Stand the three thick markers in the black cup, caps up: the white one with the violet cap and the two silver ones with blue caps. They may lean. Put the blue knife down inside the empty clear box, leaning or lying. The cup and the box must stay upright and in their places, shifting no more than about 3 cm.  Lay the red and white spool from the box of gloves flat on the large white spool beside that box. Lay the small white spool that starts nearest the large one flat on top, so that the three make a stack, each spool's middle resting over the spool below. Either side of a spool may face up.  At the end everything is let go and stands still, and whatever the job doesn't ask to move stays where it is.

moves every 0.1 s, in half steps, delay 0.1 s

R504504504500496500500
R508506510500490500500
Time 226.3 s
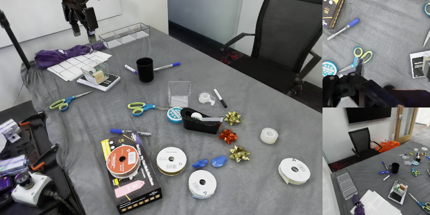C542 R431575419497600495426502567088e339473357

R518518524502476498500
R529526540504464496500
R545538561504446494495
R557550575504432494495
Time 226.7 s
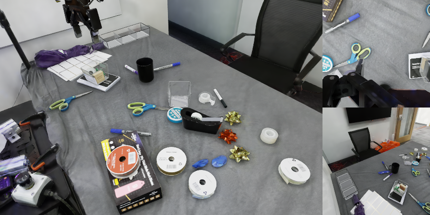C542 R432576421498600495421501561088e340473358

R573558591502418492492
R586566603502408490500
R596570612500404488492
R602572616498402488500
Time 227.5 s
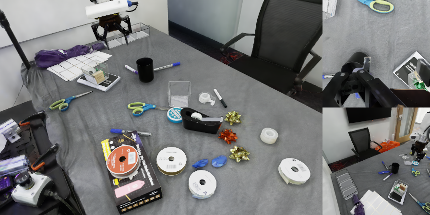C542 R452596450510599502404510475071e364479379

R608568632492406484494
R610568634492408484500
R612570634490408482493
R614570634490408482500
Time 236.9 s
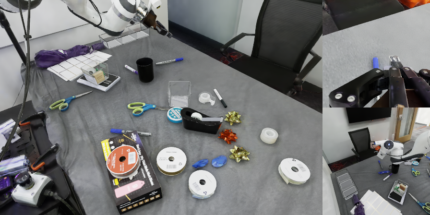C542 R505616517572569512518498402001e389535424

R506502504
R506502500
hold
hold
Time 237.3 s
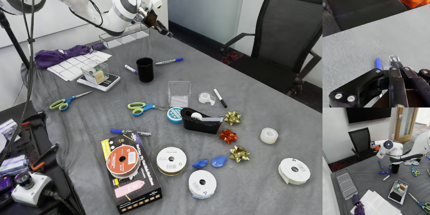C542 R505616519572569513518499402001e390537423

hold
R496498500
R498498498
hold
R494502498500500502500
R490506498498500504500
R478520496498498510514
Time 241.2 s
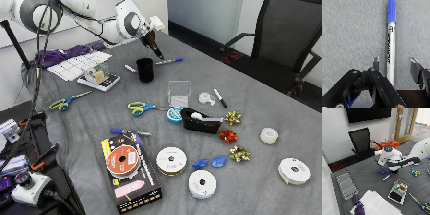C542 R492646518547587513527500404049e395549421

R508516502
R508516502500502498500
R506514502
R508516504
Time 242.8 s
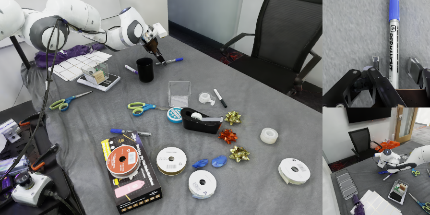C542 R495655518547587513526500404049e395563421

R500500500
R500500500
hold
hold
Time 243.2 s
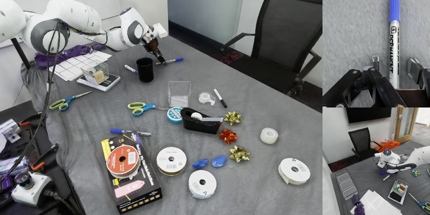C542 R495656519548587513526500404049e395565421

R498500500500500500460
R498498500500500500460
R496500500500500500460
R496502500500500500464
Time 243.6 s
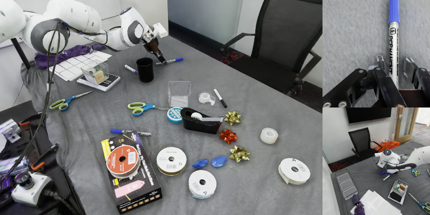C542 R496655519548587513526500404032e395565421

R494502500500500502473
R494504500500500502482
R494504498500500502488
R496504498500500500488
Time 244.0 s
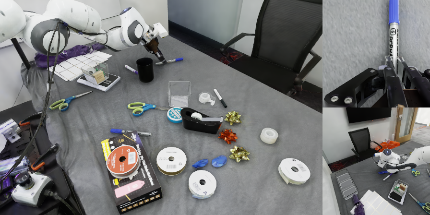C542 R496655519548587513526500404012e395565421

R496494498500500500488
R496486498
R496460498
R498434498
R496394492500504500490
R494360484500506500490
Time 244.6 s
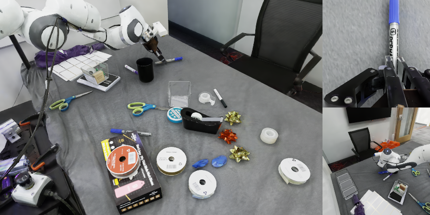C542 R495652519547587513527500404012e395560421

R477338456500516502490
R461328429498524504490
R440338395496532504490
R424350365494538504490
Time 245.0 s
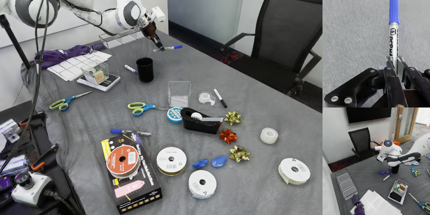C542 R493632518547587513521503402012e394540420

R409382336492546504490
R395414314490550504490
R385446302490552504490
R385460302492550500490
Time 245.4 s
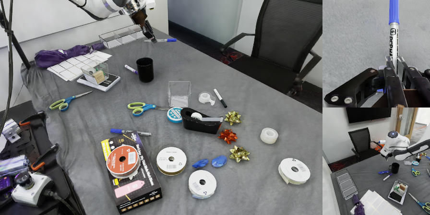C542 R482616502545589503502502400012e387513413

R387472306494550498490
R391478310496550494490
R397502322498550492490
R405520332498550490490
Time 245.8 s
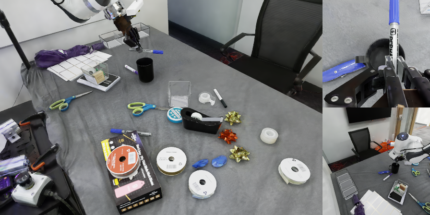C542 R466616476543590489478498402012e377497405

R426564371500544490490
R452600405500538488490
R479622448502528488490
R500634476504522488490
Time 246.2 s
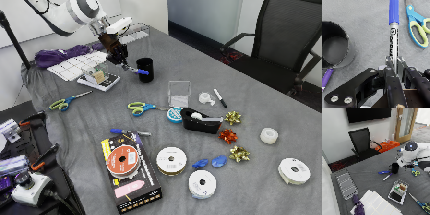C542 R452628456541588477458496409012e372492402

R518624498504514490490
R530612510504508490490
R542582521504504490490
R548558527504500488490
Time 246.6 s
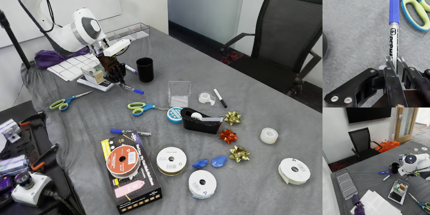C542 R447647451538588474451495413012e375500410

R548534529504500488490
R546520529504500488490
R544506527504500488490
R542498527504498488490
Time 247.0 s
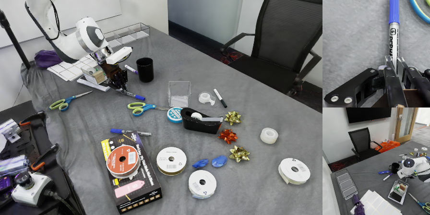C542 R448654451539588473450496413012e378505414

R542496525504498488490
R540494523504498490490
R540494523504500490490
R538494523504500490490
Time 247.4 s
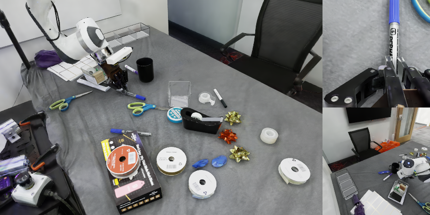C542 R449655452539588474451496413012e378506414

R534496519502500492490
R522500514502500494490
R510502508
hold
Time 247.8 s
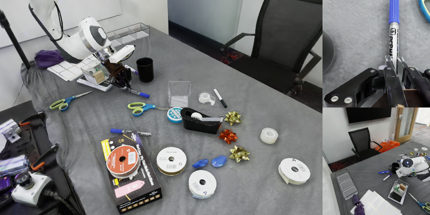C542 R453654454542587475451499413012e378507415

hold
R498496498
R498496496
R498496496
R498496498
R498496498
R498496498
R498496498
R498496498
R498496498
R498496498
R498496498
R498496498
R496498496
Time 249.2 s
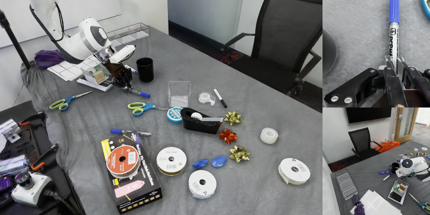C542 R454654455543587475451500413012e378508416

R496498496
R496500496
R496500496
R498500496
hold
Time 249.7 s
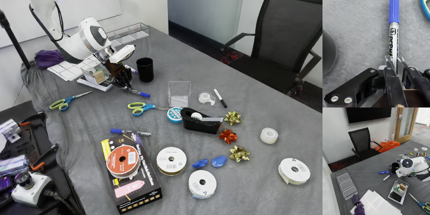C542 R453654454543587475450500413012e378507416

hold
hold
hold
R500500502500498500536
R498500502500498500536
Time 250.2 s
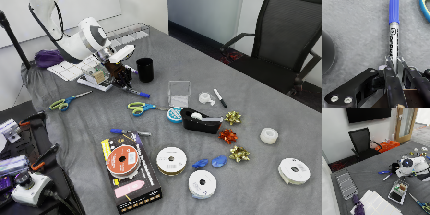C542 R453654454543587475450500413012e378507416

R498500502500498500535
R498500502500498500526
R498496502500500500517
R498490502500500500508
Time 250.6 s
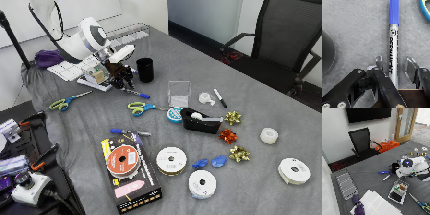C542 R453654454543587475451500413044e378507415

R502482500502500506500
R504474498506500510500
R510474492512500522500
R514478488516502530500
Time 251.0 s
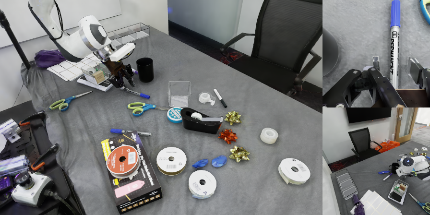C542 R454652455542588477452500412048e379506413

R516484486519502536500
R516488484521502538500
R514494488521502538500
R512496490523502538500
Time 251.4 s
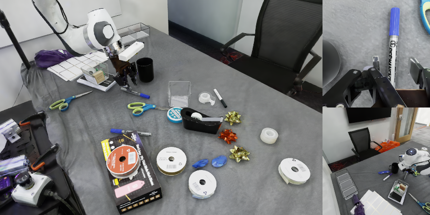C542 R457648452526595485451499413048e386502403

R512500494521502538500
R514500496521502538500
R518506496515502532500
R520510498512502528500
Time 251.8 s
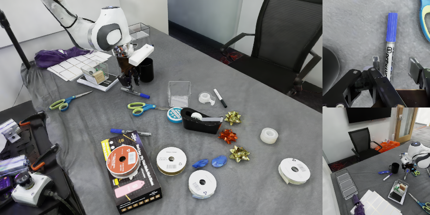C542 R460647450511599495451501413048e393502393

R518518504508502520500
R512526510504502514500
R506528514502502510500
R500526516500502510500
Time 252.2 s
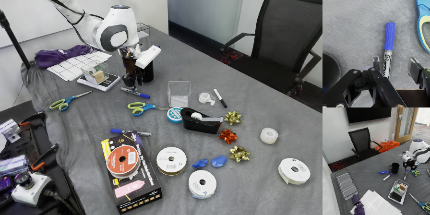C542 R463646447504600500452501412048e397502387

R498524516500502510500
R500520514500504508500
R500520512500504508500
R500520512500504508500
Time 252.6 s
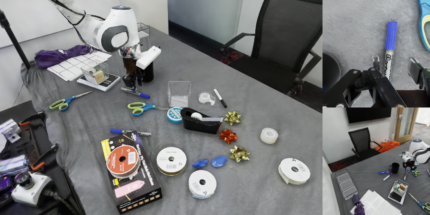C542 R463646448503600500452501412048e398503388

R502518510500502506500
R502514508
R502508506
hold
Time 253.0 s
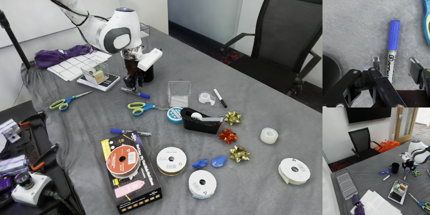C542 R463649449500600500451500413048e399505388

hold
R498496500
R498496498
R498496498
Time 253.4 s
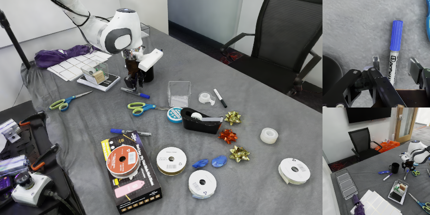C542 R463649449499600500451500413048e400506389

R498496498
R498496496
R498496496
R498496496
R498496496
R498496496
R498496496
R498496494
R498498494
R496498494
R496500496
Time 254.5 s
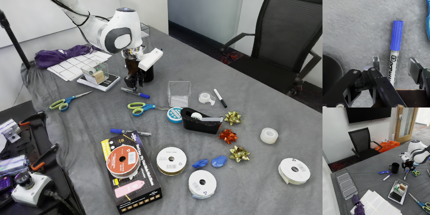C542 R464649449500600500451500413048e400506389

R496500498
hold
hold
hold
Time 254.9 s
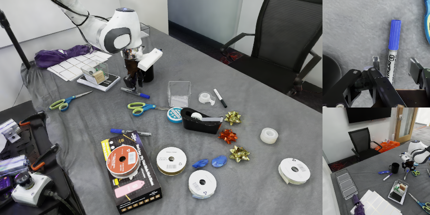C542 R463649449500600500451499413048e399505389

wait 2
R500506500500504500500
R500512500
R498514500500506500500
R498518504502506500500
R500522506502506500500
R502524508502506500500
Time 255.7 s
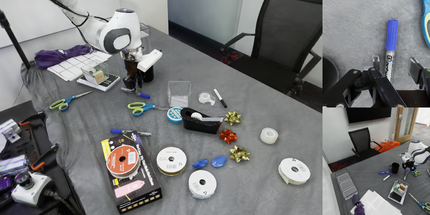C542 R463649448499600499450499413048e399505389

R504528508
R504532510
R506532512
R508534514
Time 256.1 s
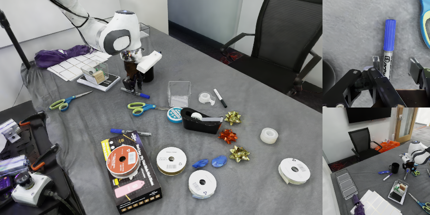C542 R462651447499600498450498414048e400506389

R510536516504504498500
R512532516504504498500
R512534516504504498500
R514534516504504496500
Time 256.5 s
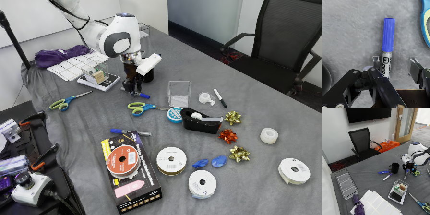C542 R461653447498600498450497414048e400507390

R516536518504504496500
R516538518504502496500
R516540518
R518540518
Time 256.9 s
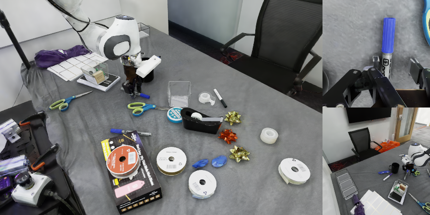C542 R461655447498600498449497414048e401508391

R520540518
R520540518
R518546516
R516552516
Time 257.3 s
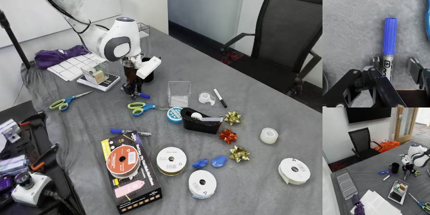C542 R461657447498600498449498414048e401509391

R516558514
R514564514
R514570514
R512574514
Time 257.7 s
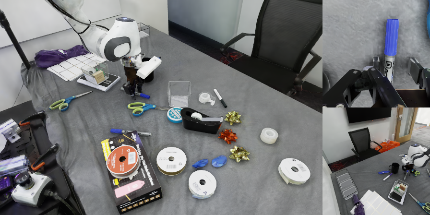C542 R461657447499600499449498414048e401509391

R500500500500500500500
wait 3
R500500502500500500460
R500500502500500500460
R500500502500500500460
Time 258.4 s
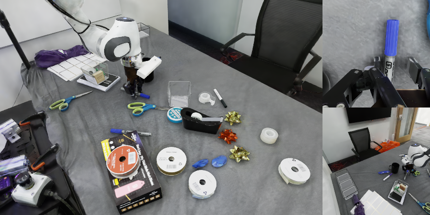C542 R462656447500600499449499414041e401509391

R500500500500500500465
R498502500500500500474
R498502498500500500483
R498494498500500500488
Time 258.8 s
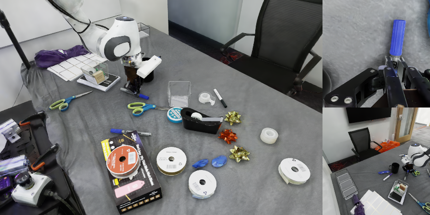C542 R462656447500600499449499414013e401509391

R498486498500500500488
R500462498500500500488
R500436500
R508402506494502492490
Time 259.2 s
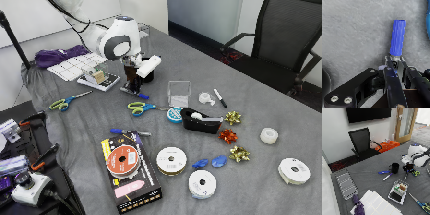C542 R462655447500600499449499414013e400508391

R512376514488504486490
R520358526478506474490
R525352532471508464490
R535352539467508455490
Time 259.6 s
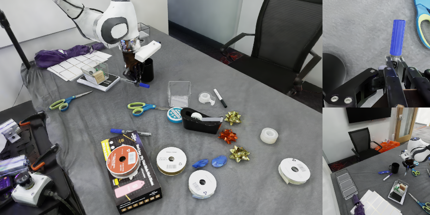C542 R464639450507600493448497415013e393500392

R545354543465510451490
R555358543465510449490
R563360545465510447490
R569370549467510445490
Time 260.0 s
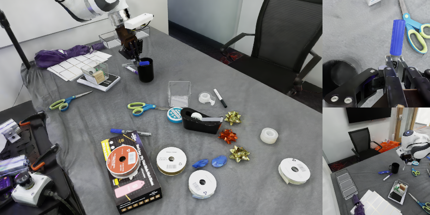C542 R467617456527593475444494417012e381494397

R573376553467510443490
R573404555467510441490
R575432559465510439490
R573476559467510443490
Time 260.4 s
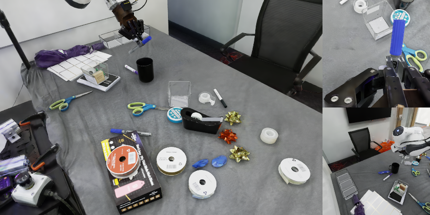C542 R474598461548577459440495420012e376495404

R569508559471508448490
R559536555479506458490
R547548547485504466490
R537542537490502476490
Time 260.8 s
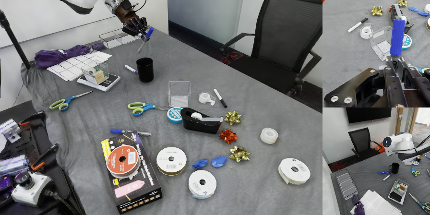C542 R479597467561559447437497423012e375504414

R530534528494502484490
R526516522498500488490
R524504518498500490490
R522498516500500490490
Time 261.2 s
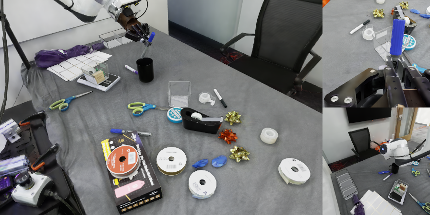C542 R480603469563554445436497423012e376510419

R520498516500500490490
R520500514500500492490
R518502514498500492490
R516504512498500494490
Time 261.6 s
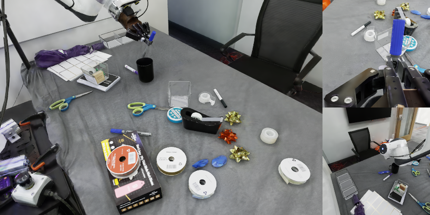C542 R481602470564553445436499423012e376511420

R512506510
R506506506
R502502502
hold
